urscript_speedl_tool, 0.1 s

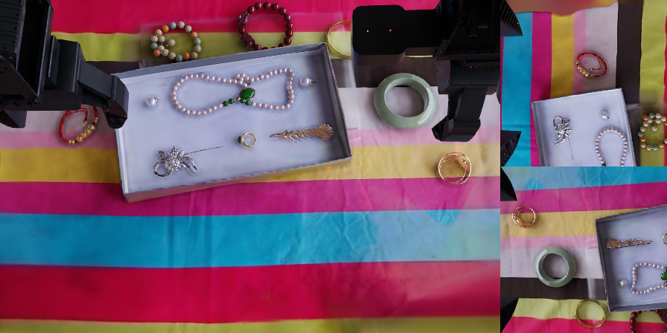R 210 703 343, -1 99 12, -1 -12 99, 94. L -206 694 300, 0 100 0, 100 0 -1, 94. Camera 851, -1 94 34, 100 1 0

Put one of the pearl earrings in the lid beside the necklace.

speedl(in_tool([-0.018, -0.014, -0.013, 0.00, 0.00, 0.00]), a=5) # right
rq_move(0) # right
speedl(in_tool([0.000, 0.000, 0.000, 0.00, 0.00, 0.00]), a=5) # left
rq_move(1) # left
